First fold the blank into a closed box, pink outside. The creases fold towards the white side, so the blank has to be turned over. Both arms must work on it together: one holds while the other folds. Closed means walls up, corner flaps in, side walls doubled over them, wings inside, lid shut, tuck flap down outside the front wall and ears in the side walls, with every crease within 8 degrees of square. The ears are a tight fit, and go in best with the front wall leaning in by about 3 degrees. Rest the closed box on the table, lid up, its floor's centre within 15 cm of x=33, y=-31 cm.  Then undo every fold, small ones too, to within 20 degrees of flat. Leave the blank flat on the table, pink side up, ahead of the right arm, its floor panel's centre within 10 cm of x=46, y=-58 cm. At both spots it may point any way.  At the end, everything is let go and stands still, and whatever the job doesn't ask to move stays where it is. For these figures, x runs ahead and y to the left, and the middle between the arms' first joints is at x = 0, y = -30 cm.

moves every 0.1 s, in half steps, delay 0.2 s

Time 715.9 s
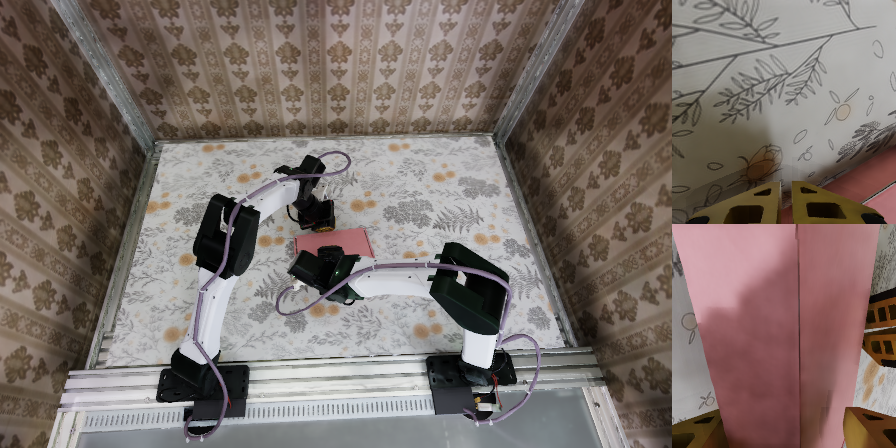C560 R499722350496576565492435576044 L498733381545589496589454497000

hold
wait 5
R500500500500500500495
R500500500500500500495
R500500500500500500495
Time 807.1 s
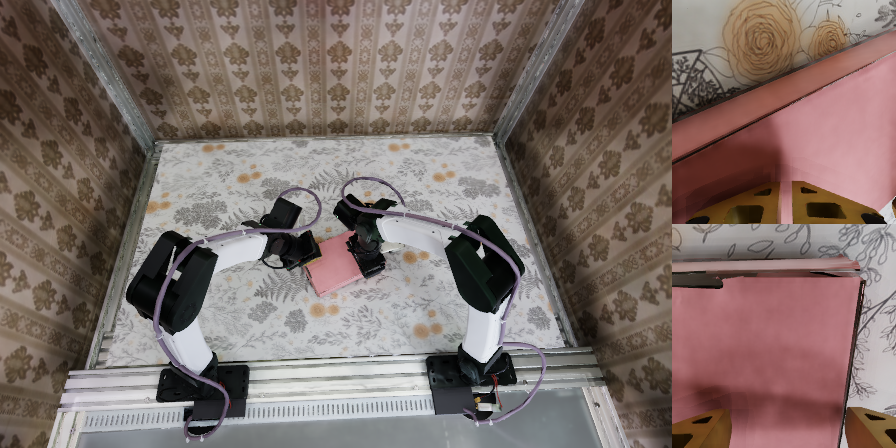C560 R516727351496600509544510411048 L489729356555582517579442521000

L484530481490500510500
L484530481490500510500
L484530481490500510500
L484530481490500510500
L484530481490500510500
L484530481490500510500
L484530481490500510500
L484530481490500510500
L484530481490500510500
R501504498 L484530481490500510500
R502508497 L484530481490500510500
R502510497 L484530481490500510500
R505514494 L484530481490500510500
R506514492 L484530481490500510500
R506514492 L484530481490500510500
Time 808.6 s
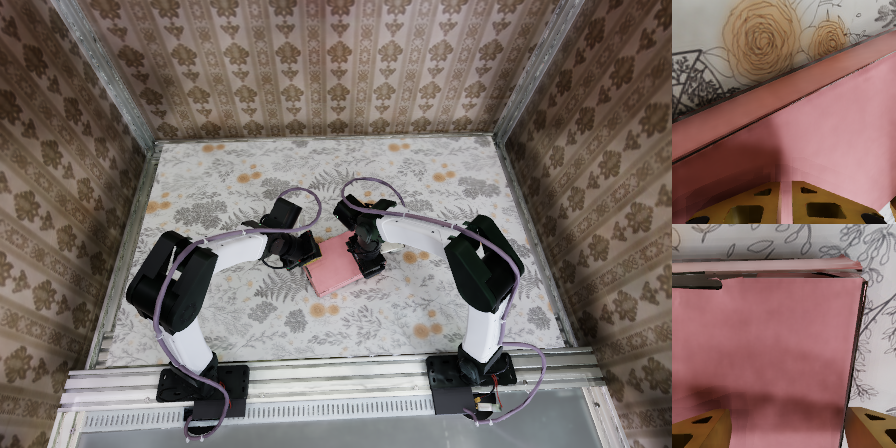C560 R516728351496600509544510411048 L489729356555582517579442521000

R506514495 L484530481490500510500
R508514493 L484530481490500510500
R506514492 L484530481490500510500
R506514492 L484530481490500510500
R508514493 L484530481490500510500
R506514492 L484530481490500510500
R506514492 L484530481490500510500
R506514492 L484530481490500510500
R506514492 L484530481490500510500
R508514493 L484530481490500510500
R508514489 L484530481490500510500
R512516484 L484530481490500510500
R516516479 L484530481490500510500
R517516478 L484530481490500510500
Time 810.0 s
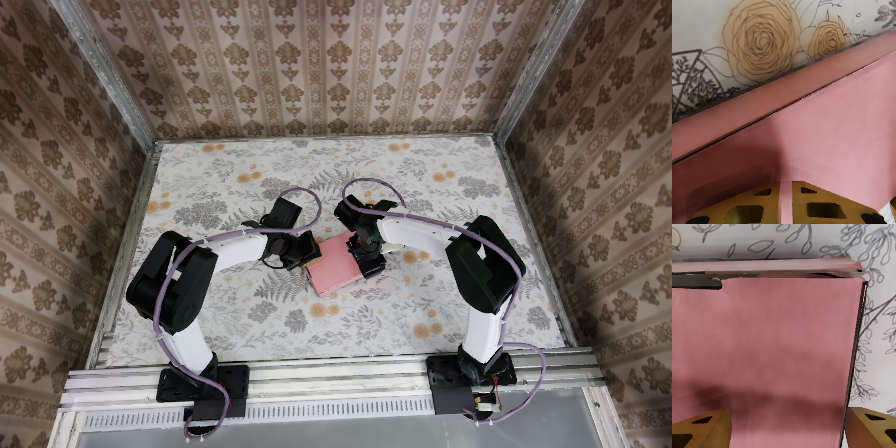C560 R516728351495599510544511411048 L489729356555582517579442521000

R519518474495500496500 L484530481490500510500
R520518470492500494500 L484530481490500510500
R520520470490500493500 L484530481490500510500
R520520470489500492500 L484530481490500510500
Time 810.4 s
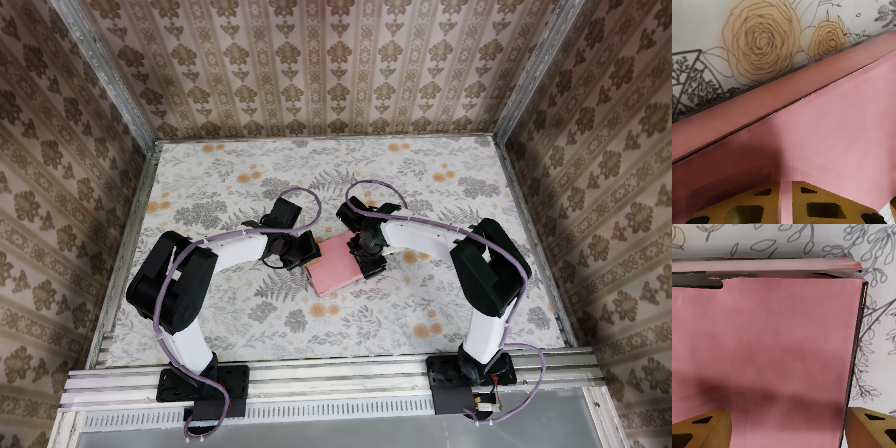C560 R516727351492599513543515411048 L489729356555582517579442521000

R522520471489500492500 L484530481490500510500
R520520470489500492500 L484530481490500510500
R520520470489500492500 L484530481490500510500
R520520470489500492500 L484530481490500510500
R520520470489500492500 L484530481490500510500
R520520470489500492500 L484530481490500510500
R520520470489500492500 L484530481490500510500
R520520470487500490500 L484530481490500510500
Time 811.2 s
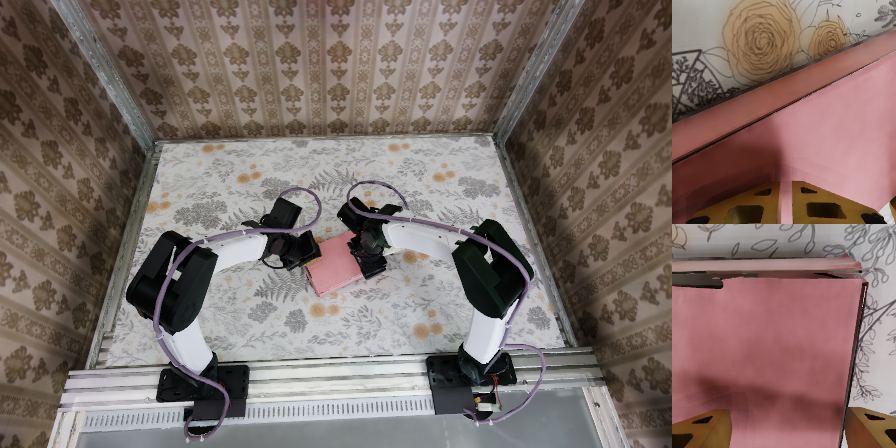C560 R516727351491599514543516411048 L489729356555582517579442521000

R520520470487500490500 L484530481490500510500
R520520470487500490500 L484530481490500510500
R520520470487500490500 L484530481490500510500
R520520470487500490500 L484530481490500510500
R520520470487500490500 L484530481490500510500
R520520470487500490500 L484530481490500510500
R520520470487500490500 L484530481490500510500
R520520470487500490500 L484530481490500510500
R520520470487500490500 L484530481490500510500
R520520470487500490500 L484530481490500510500
R520520470487500490500 L484530481490500510500
R520520470487500490500 L484530481490500510500
R520520470487500490506 L484530481490500510500
R522520471487500490506 L484530481490500510500
R521520468487500490500 L484530481490500510500
R523520467487500490500 L484530481490500510500
R523520467486500489500 L484530481490500510500
R523520467486500489500 L484530481490500510500
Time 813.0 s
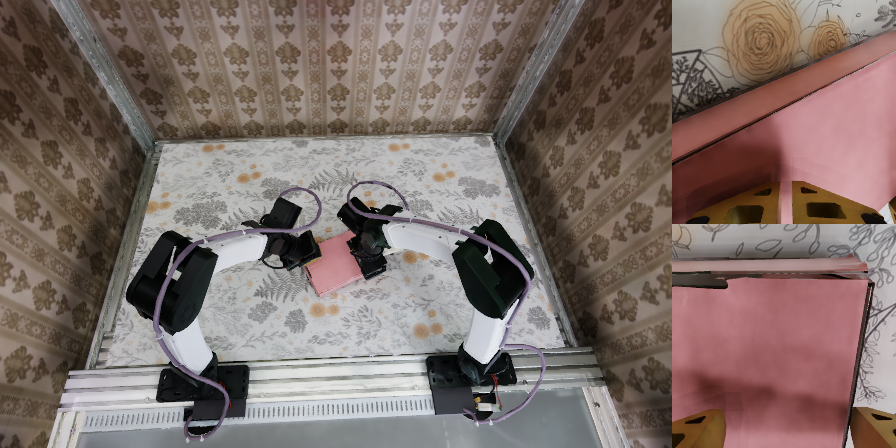C560 R516727351491599514543517411053 L489729356555582517579442521000

R523520467486500489500 L484530481490500510500
R523518467487500490500 L484530481490500510500
R523520467487500490500 L484530481490500510500
R523520467487500490500 L484530481490500510500
R523520467486500489500 L484530481490500510500
R523520467486500489507 L484530481490500510500
R523520467486500489507 L484530481490500510500
R524520465486500489500 L484530481490500510500
R523520462484498488500 L484530481490500510500
R525520464484500488500 L484530481490500510500
